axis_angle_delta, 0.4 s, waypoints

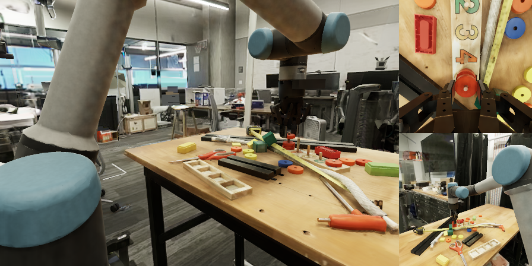R 641 56 70, 0 0 -100, -94 34 0, 33. Camera -15 -306 218, 62 76 -21, 77 -64 -2

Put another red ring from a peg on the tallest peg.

position: 0.0 0.0 -1.3; gripper: 0.0
